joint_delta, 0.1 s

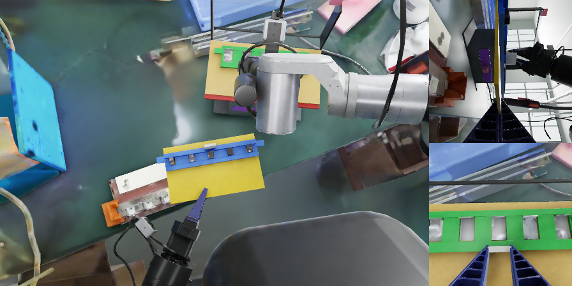R joints -77 -45 76 -98 -40 78 5, 505 -140 141, 60 -15 -79, -25 -97 0, 26. L joints 21 30 -47 -98 27 -38 24, 243 45 101, 87 -48 -1, 1 0 100, 3. Camera 152 36 919, 24 -4 -97, -15 -99 0

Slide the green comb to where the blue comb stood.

R500500500499501500500487 L524512501530497436491497
